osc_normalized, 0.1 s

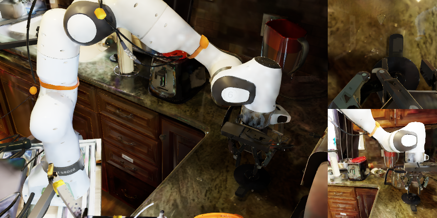R 553 -164 109, -6 -9 -99, -74 67 -2, 53. Camera 202 -937 902, 10 81 -58, 99 -13 0

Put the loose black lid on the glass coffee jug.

[0.002, 0.002, 0.003, 0.000, 0.000, 0.000, -0.17]
